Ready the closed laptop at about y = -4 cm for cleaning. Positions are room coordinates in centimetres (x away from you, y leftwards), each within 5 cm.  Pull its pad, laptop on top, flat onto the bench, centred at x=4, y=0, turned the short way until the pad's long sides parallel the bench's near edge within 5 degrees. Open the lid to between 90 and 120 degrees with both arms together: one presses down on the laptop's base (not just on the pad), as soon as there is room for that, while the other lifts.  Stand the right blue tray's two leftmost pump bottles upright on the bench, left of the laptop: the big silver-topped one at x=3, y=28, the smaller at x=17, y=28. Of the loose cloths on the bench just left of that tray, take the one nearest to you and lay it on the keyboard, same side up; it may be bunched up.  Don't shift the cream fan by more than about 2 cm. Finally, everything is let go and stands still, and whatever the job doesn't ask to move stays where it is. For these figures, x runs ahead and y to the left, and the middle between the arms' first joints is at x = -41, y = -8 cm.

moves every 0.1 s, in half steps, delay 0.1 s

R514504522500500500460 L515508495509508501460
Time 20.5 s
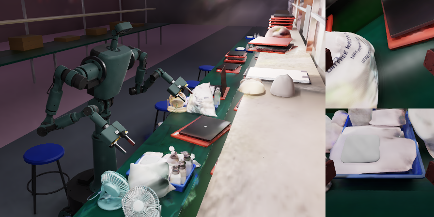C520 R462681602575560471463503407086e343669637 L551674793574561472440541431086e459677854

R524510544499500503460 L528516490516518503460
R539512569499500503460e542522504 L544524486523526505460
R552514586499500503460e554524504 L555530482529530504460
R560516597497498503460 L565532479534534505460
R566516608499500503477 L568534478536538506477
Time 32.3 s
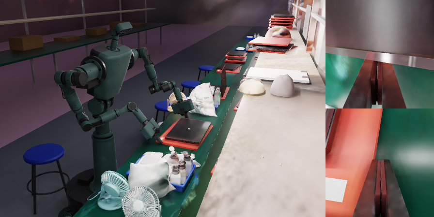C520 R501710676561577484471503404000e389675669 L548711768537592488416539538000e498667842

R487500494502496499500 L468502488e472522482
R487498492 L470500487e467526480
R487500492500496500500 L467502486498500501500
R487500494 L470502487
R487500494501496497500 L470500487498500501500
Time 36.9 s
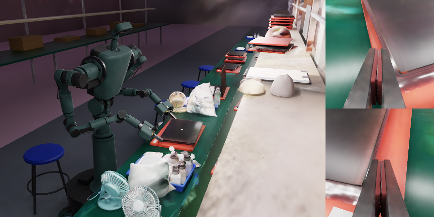C520 R503705676583555492491498400000e376679655 L526705764569556454446496416000e407671821

R508460504 L506460494499502498500
R510454503498498501500 L509456490
R511460502 L509458490
R512466504 L510464492
R504478492 L510478503
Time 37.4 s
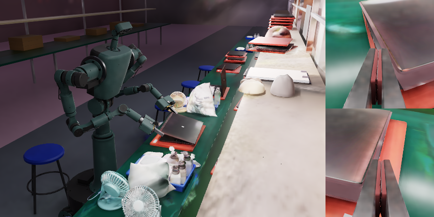C520 R504695676583556491492497400000e379679657 L528695763569556454446497416000e410673818

R498488482 L508490516499502498500
R491512486 L502512516
R486534490 L495532517
R489540504 L489538504
R493538515 L484538491
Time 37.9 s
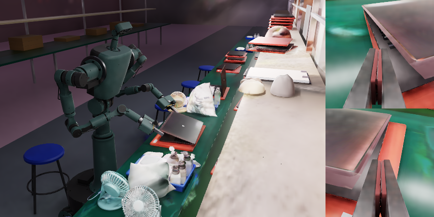C520 R504696675584554494493498400000e378679656 L529696765569554452444497417000e411673821

R500524530 L484526474
R508512542 L484512461
R510504539 L487504462
R509500531 L491502469
R505500515 L497500484
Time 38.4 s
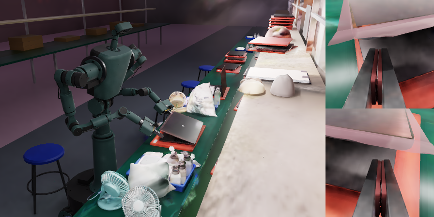C520 R504701683583555493493498400000e378678659 L525701757569554451444496417000e406670817

hold
hold
hold
R501502508 L506508494
R501502515 L514516485
R504500522 L511514488
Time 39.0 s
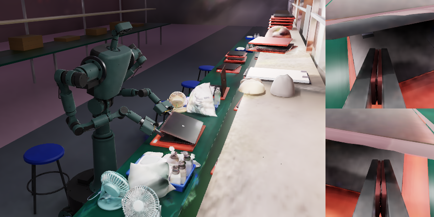C520 R505701685584555494494498400000e379678661 L525703755568555451444497417000e406670814

R508498527 L505510496
R508494527 L500508500
R508492527 L496508501
R506488523 L494510502
R505484520 L496508501
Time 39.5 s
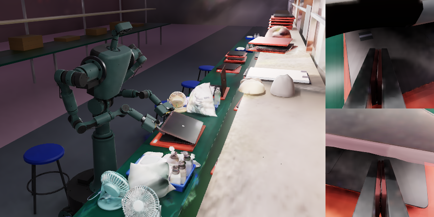C520 R507700692584554494494498400000e382677665 L527704754569553451444497417000e407671814

R506476511 L494510500
R508468504499498498500 L494510502
R515458499 L494512502
R521448495501500497500 L494512502
R530438494502500495500 L494510502
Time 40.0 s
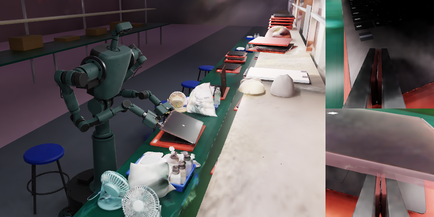C520 R509693694583555494494497400000e386676668 L527704754570551451444497417000e407670814

R537434491500498494500 L494510500
R547434488 L496508501
R550436486501500496500 L496508501
R558440484502500493500 L494510502
R562446482 L494508502
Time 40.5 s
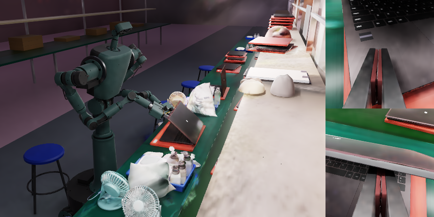C520 R520676691586551495495498400000e399674670 L527704754571551451444497417000e406670814

R566452483501500496500 L496508499
R570458481500500494500e578488470 L496510501
R573466478e579488459 L494510502
R577474477501498496500 L494508502
R579482476500498494500 L496508501
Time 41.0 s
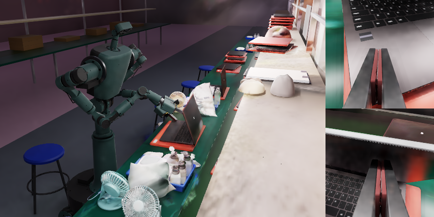C520 R539664686588548496496499400000e418670666 L527704754571551451444497417000e406670814

R579488476 L496510501
R573496478501500496500 L494510502
R567502480 L494508502
R556506484499498496500 L496508501
R545508488 L496510501
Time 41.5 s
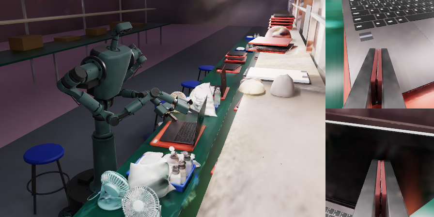C520 R559663680590544497496500400000e432665660 L527704754571551451444497417000e406670814

R533506490 L494510500
R523506492 L494508502
R502502499 L498494501
R484500503 L502480499
R488502502 L500488500
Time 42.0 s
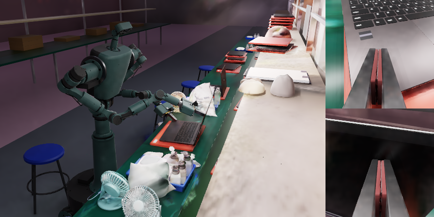C520 R564664679590543497497500400000e435663658 L526704754569553451444497417000e406670814

L500496500
hold
hold
R470500494501500497540 L489472500500500500540
R442500487501500497540 L475444502500500500540
R417506474501500502540 L468448499499518496540
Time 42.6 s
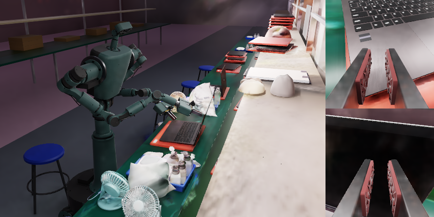C520 R559664678591542497497500400021e430666658 L524699754569554451444497417021e407670816

R397508467501500502540 L466458495495538491540
R398516445500510500537 L464464489494546489537
R406528427500520500520e414536473 L464464489493546487520
R411532417500522500500e414532467 L471470489494538489500
R413536410500522500500 L476476492497530492500
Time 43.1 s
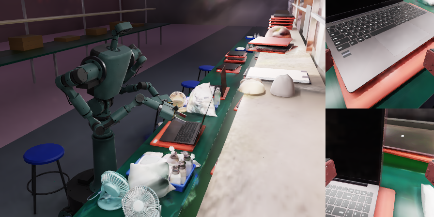C520 R534667664590542489488500401085e409676654 L514689752552546428419499441085e416673841

R413536412500522500500 L487488498499516496500
R413538412498522501500 Le516498522
R420536407500524500500 Le510500509
R426536405499524498500
R438536399499514498500
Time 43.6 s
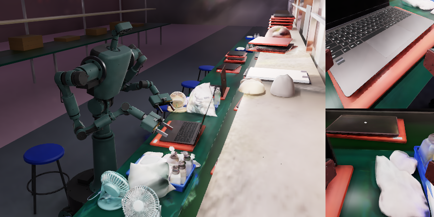C520 R511677639586541469466500406085e385680649 L512686752546544423414500449085e423673853

R449538393500506500500
R463538390
R478534389
R486526412
R490522431
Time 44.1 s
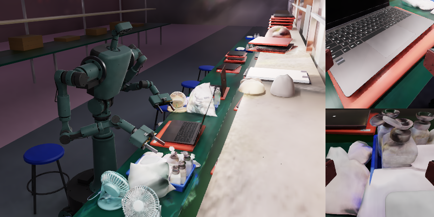C520 R501686610584540465461500408085e370680634 L512686752546544423414500449085e423673853

R495512463
R499502492
hold
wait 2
R520506491500494500500
R540512481500488500500
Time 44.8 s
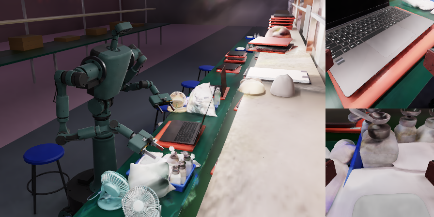C520 R501688604585540466462501407085e369679628 L512686752546544423414500449085e424673853

R545516478498490501500
R545518478
R545516482
R541518485
R540518488
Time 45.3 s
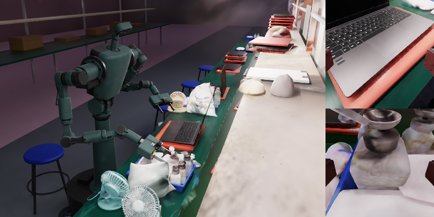C520 R512693598586541470467499406085e378679620 L512686752546544423414500449085e424673853

R540516488
R523510492
R506502498
hold
hold
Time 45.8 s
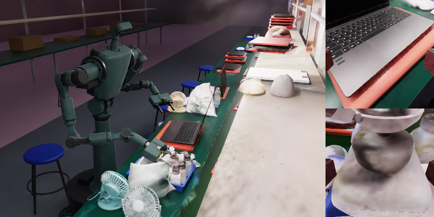C520 R519696596586541470467499406085e384679620 L512686752546544423414500449085e424673853

hold
R500500500500498500460
R499500498500498500460
R500498500500500500469
R500500500500500500476
R500500500500500500476
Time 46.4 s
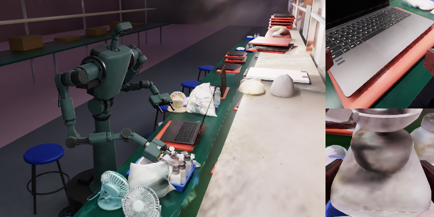C520 R519696596586541470468500405065e384679619 L512686752546544423414500449085e424673853

R500500500500500500476
R500472500
R500442500
R501426502
R498418501
R484438538500490500490
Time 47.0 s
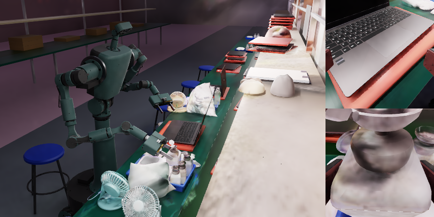C520 R518684596586542470467500406065e385678616 L512686752546544423414500449085e424673853

R467460573500480500490
R456484598502474499490
R452502609502472499490
R449508612501472502490
R450508609501472502490
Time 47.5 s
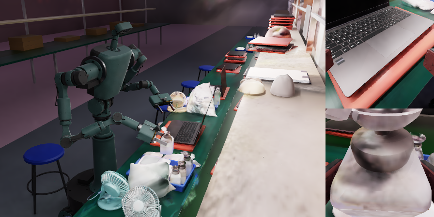C520 R509677619590541489488500401065e377676614 L512686752546544423414500449085e424673853

R450508611500472500490
R449508612500472500490
R450512609500470500490
R452514604500468500490e478478461
R464536577501480502490e477484478
